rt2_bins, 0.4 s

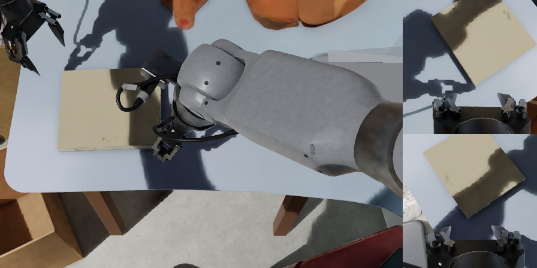R 467 134 60, 5 28 -96, 98 -19 0, 76. L 545 413 59, -4 -22 -98, -98 19 0, 76. Camera 119 -50 934, 39 14 -91, 34 -94 0

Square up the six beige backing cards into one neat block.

0 128 125 135 130 128 127 0 128 130 135 128 128 127 1
